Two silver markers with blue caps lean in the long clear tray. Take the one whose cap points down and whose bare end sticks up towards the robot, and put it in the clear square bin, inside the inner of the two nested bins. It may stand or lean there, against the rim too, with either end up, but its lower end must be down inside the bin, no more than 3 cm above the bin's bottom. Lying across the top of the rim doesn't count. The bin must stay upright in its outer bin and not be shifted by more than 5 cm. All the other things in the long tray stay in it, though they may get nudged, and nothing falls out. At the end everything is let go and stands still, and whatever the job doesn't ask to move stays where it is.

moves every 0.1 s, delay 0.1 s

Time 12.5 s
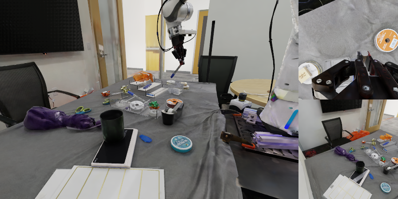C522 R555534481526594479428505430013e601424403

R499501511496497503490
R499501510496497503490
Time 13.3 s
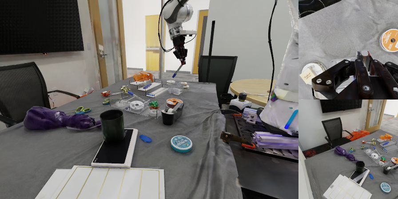C522 R558534485527594478428505431013e600426406

R494501501497497504490
R494501501498498504490
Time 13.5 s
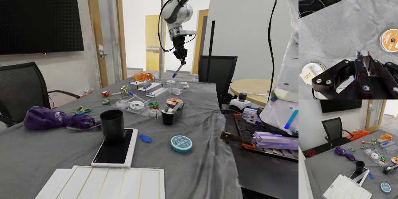C522 R558534486527594478429504430013e600426406

R494500501498498504490
R496500501498499503490
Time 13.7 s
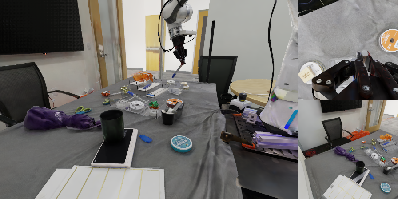C522 R558534486526594477429503429013e600426407

R497500500
R498501499
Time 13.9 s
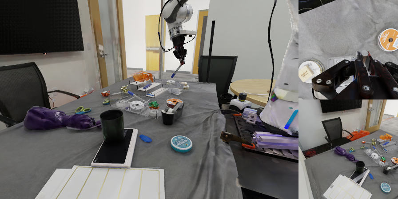C522 R557534486525594476430501429013e600427407

hold
hold
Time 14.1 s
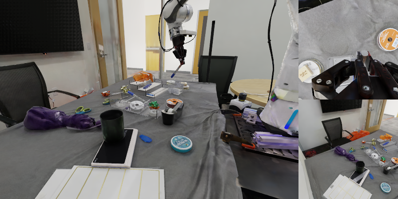C522 R557534486524594476430500429013e600427407

hold
hold
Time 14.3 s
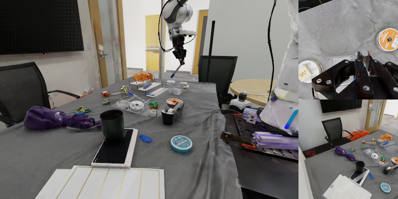C522 R557534486524594476430500429013e600427407

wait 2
R507502507
R514505513
R520514520
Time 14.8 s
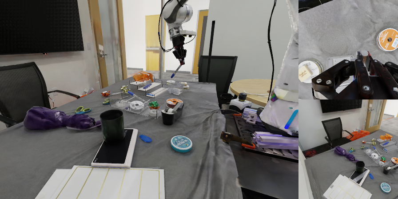C522 R557534486524594476430500429013e600427408

R523523524
R519534522
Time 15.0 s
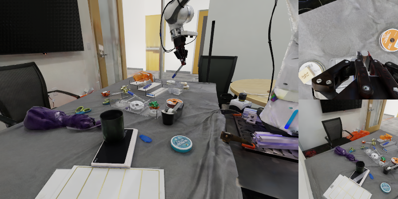C522 R560536488524594475429499429013e600427409

R513540519
R505534513
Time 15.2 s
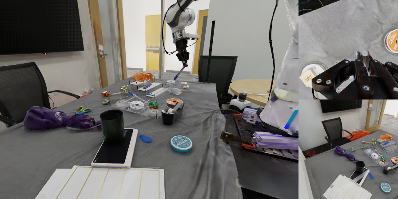C522 R564540491525593474429499430013e600429411

R501531509
R499526506
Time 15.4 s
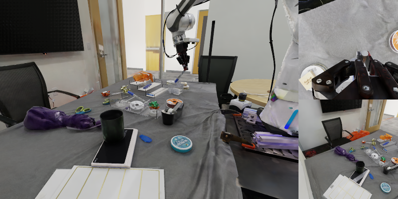C522 R565546492525593474429499430013e599431413

R498522506503499501490
R499520505503499501490
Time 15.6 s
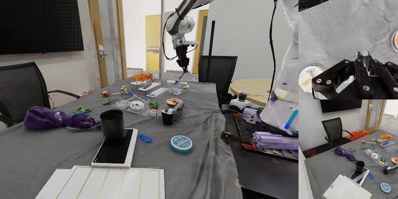C522 R565549493525593474429500429013e598433415

R499515504
R499513502
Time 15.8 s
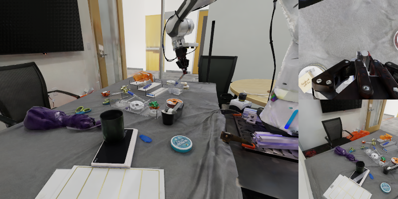C522 R565552493526593474429500429013e597434415

R499512502
R499512501
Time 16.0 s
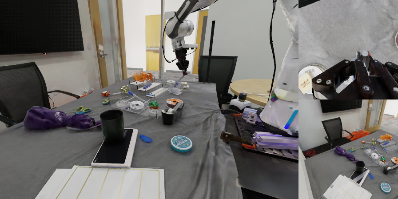C522 R565553493526593475429500429013e596434416

R500513501
R500513501
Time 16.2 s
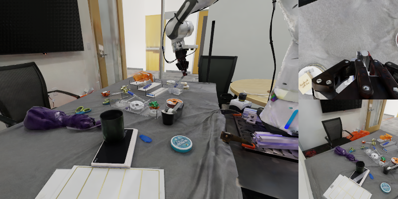C522 R565555494526593475429500429013e596435416

R500511500
R500508500
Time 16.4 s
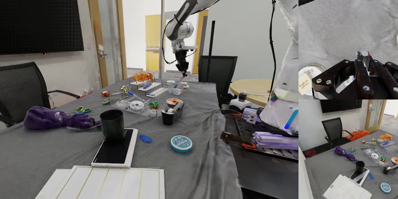C522 R565556494526593475429500429013e596435417

R500505500
R500504500502499502533
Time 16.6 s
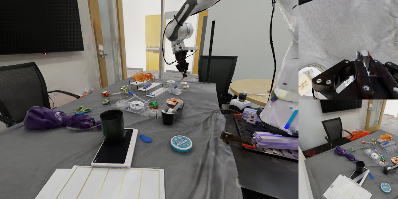C522 R565557494526593475429500429013e595436417

R500503500502499502533
R500502499501499501533
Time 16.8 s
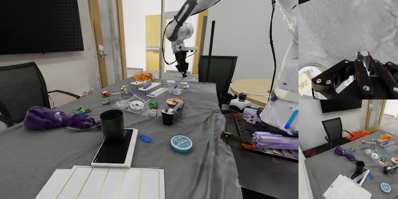C522 R565557494525594475429500429018e595436417

R501500498501499501524
R501499498500500501515
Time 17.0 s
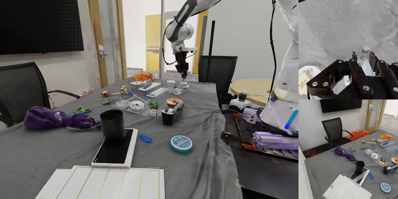C522 R565558494525594476430500429035e595436417

R501498498500500500506
R501497498
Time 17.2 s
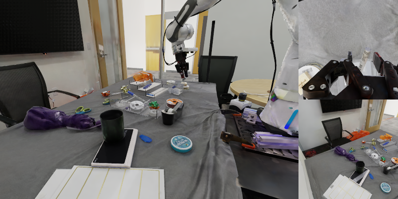C522 R565559494525594476430500429046e595436417

R501497499
R501497499
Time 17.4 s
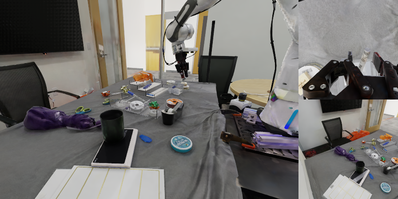C522 R565558494524594476430500429046e596436417

R501498499
hold
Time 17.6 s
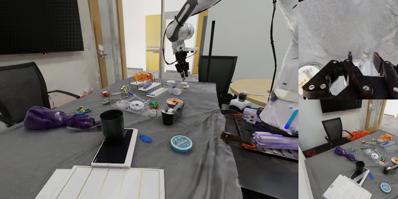C522 R565558494524594476430500429046e596435416

hold
hold
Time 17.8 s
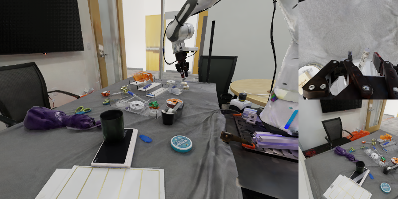C522 R565558494524594476430500429046e596435416

hold
hold
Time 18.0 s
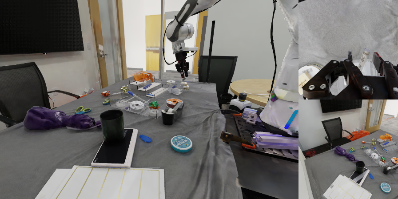C522 R565558494524594476430500429046e596435416

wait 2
R502485498500500500518
R504471496500500500518
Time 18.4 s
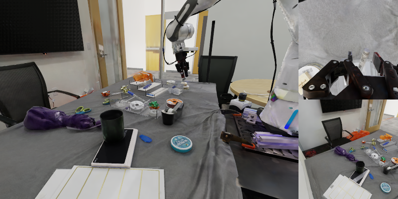C522 R565558494524594476430500429047e596435416

R507449493500500500540
R510432490500500500531
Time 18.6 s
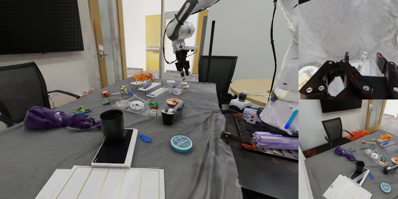C522 R565554493524594476429500429062e597434415

R509445491500499500523
R508465494501499500514
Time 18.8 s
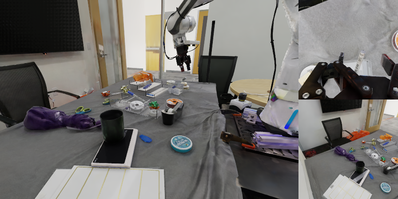C522 R566545492524594475429499429079e599430412

R506486496501499499505
R506500497
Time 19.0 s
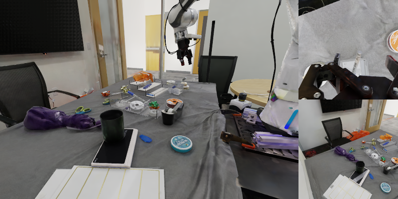C522 R566538491522594476429499430089e602427410

R504505499
R503504501
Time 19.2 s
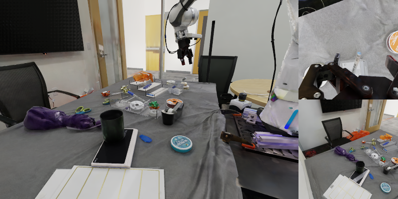C522 R567538491523594475429499429089e602427409

R502502503
R500501504
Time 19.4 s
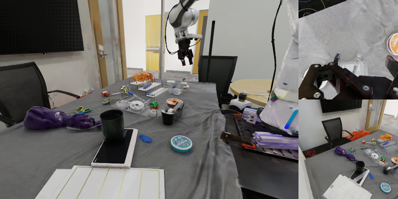C522 R567539490524594475430499429089e602427409

R499500503
R499501503
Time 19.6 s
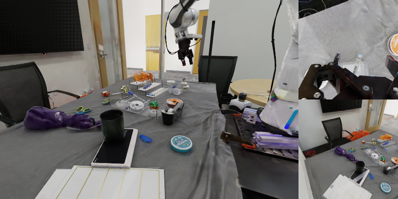C522 R568539490525594476430500429089e602427409

R498501503
R498501503
R498501502
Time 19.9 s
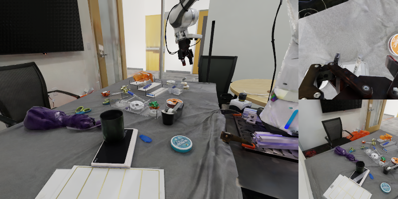C522 R568539490525594476430500429089e602427409

R499501502
hold
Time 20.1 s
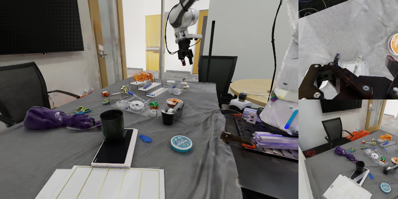C522 R568539491525594476430500428089e602427409

hold
hold
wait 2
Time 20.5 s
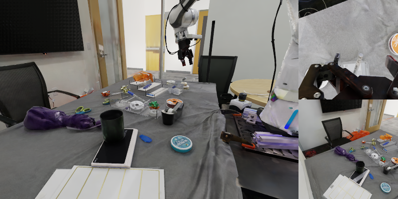C522 R568539491525594476430500429089e602427409

hold
hold
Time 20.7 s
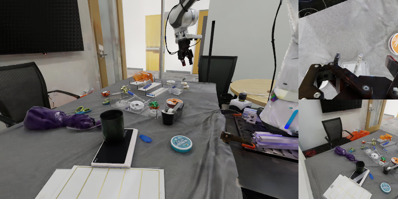C522 R568539491525594476430500429089e602427409

hold
hold
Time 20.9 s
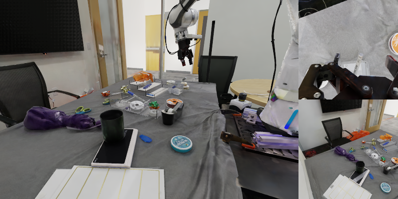C522 R568539491525594477430501429089e602427409

hold
hold
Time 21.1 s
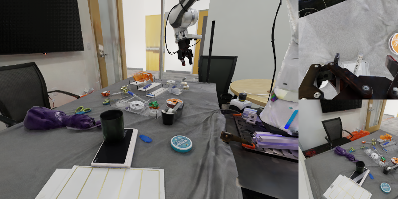C522 R567539491525594477430501429089e602427409

hold
hold
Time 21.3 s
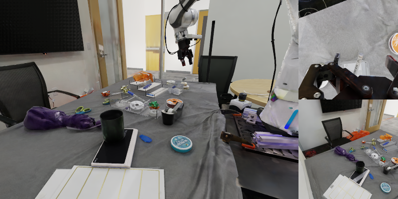C522 R567539491525594477430501429089e602427409

done
